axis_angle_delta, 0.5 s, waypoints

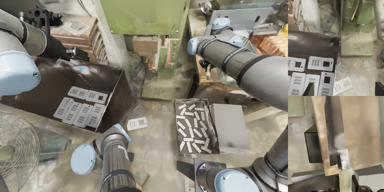R 653 -313 89, -11 -17 -98, -4 -98 17, 21. L 373 352 430, 49 0 -87, 0 -100 0, 88. Camera 64 -9 760, 44 15 -88, 15 -98 -9

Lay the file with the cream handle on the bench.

right position: 9.7 -1.3 -5.9; rotation: -0.54 -0.11 -0.83 1.9; gripper: 0.0
